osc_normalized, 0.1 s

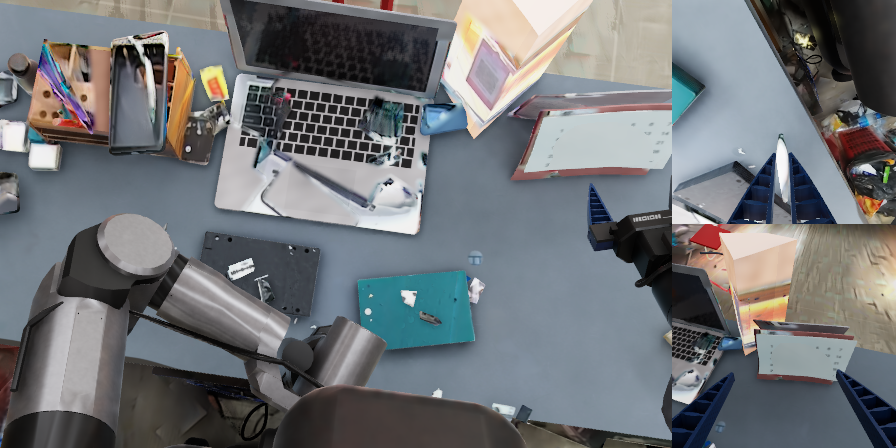R 437 -316 270, 79 21 -57, 27 -96 3, 101. L 185 66 35, 8 15 -98, -88 47 0, 12. Camera 143 12 1163, 22 3 -98, 14 -99 0

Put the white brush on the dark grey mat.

[0.000, 0.000, 0.000, 0.000, 0.000, 0.000, -1.00, -0.002, -0.004, -0.015, 0.000, 0.000, 0.000, 1.00]
